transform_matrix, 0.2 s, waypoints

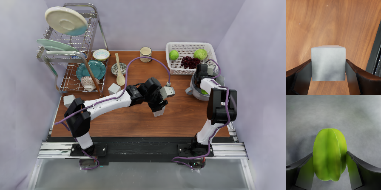R 395 -429 76, 42 -62 -67, -52 -76 38, 55. L 228 -93 162, 20 -68 -71, -96 -28 -1, 57. Camera -160 5 965, 48 -1 -88, 0 -100 1
right matrix: 0.741 -0.523 0.422 0.395 -0.189 -0.765 -0.616 -0.429 0.645 0.376 -0.665 0.076; gripper: 0.055
left matrix: 0.194 -0.959 0.204 0.228 -0.682 -0.282 -0.675 -0.093 0.705 -0.008 -0.709 0.162; gripper: 0.057

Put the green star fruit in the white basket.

right matrix: 0.797 -0.456 0.396 0.395 -0.217 -0.828 -0.517 -0.425 0.564 0.326 -0.759 0.117; gripper: 0.015
left matrix: 0.141 -0.968 0.207 0.213 -0.644 -0.248 -0.724 -0.056 0.752 -0.032 -0.658 0.174; gripper: 0.016
